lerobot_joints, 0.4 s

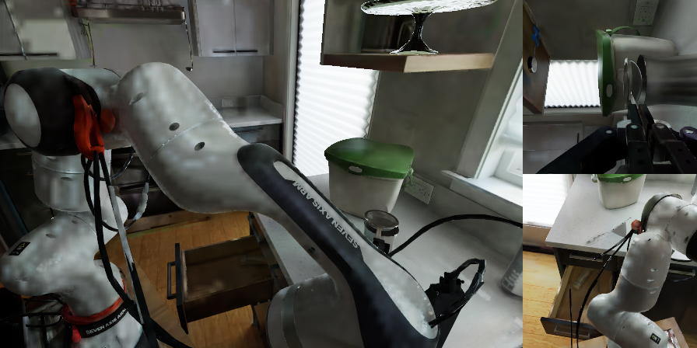R joints -52 20 -19 -117 94 85 134, 449 -438 183, 94 34 -2, -2 1 -100, 6. Camera 2 -576 546, 61 66 -44, 73 -68 -1
{"j1.pos": -52.3, "j2.pos": 19.6, "j3.pos": -18.9, "j4.pos": -117.4, "j5.pos": 93.8, "j6.pos": 85.2, "j7.pos": 134.4, "grip.pos": 7}

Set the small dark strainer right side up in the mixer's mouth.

{"j1.pos": -52.9, "j2.pos": 22.7, "j3.pos": -18.5, "j4.pos": -116.1, "j5.pos": 94.5, "j6.pos": 84.2, "j7.pos": 131.9, "grip.pos": 0}
